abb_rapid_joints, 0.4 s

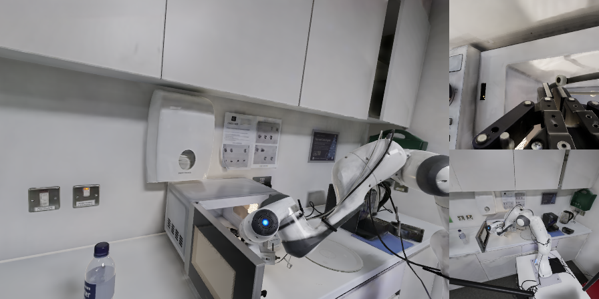R joints 57 26 -3 -103 -66 117 120, 536 442 92, 74 -38 -55, 45 89 -2, 8. Camera -132 956 520, 86 -50 -11, -49 -87 10
MoveAbsJ [57.5,26.3,-3.3,-102.5,-65.8,117.4,119.6], vmax, fine, tool0;
g_MoveTo 8.0;

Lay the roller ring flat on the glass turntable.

MoveAbsJ [60.7,17.6,-1.4,-113.3,-65.1,113.6,125.3], vmax, fine, tool0;
g_MoveTo 0.0;
